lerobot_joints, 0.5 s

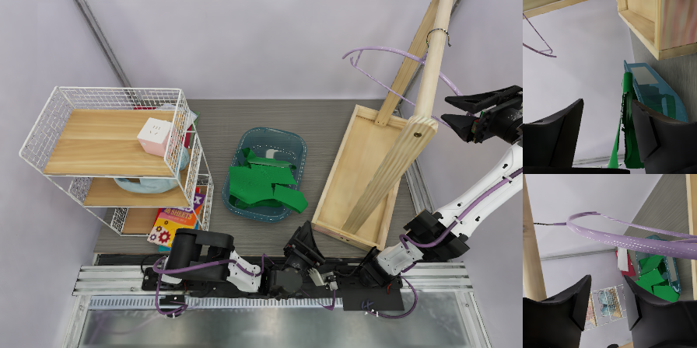R joints -53 91 130 -86 -64 37, 278 -406 466, 90 30 -32, -25 -24 -94, 43. L joints -97 113 43 60 -62 94, 114 -100 132, 81 -58 -8, 5 21 -98, 59. Camera -173 15 955, 50 1 -86, -1 -100 -2
{"right_j1.pos": -53.3, "right_j2.pos": 91.3, "right_j3.pos": 129.7, "right_j4.pos": -85.8, "right_j5.pos": -63.9, "right_j6.pos": 37.0, "right_grip.pos": 48, "left_j1.pos": -97.3, "left_j2.pos": 113.1, "left_j3.pos": 43.4, "left_j4.pos": 60.5, "left_j5.pos": -61.8, "left_j6.pos": 93.9, "left_grip.pos": 66}

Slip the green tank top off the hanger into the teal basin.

{"done": true}
